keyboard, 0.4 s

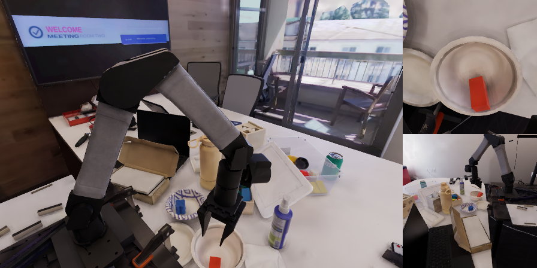R 19 455 329, -12 99 -4, 87 9 -48, 47. Camera 592, -1 44 90, 100 2 0

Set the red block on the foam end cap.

> a6 f7 w4 q1 j1 x1
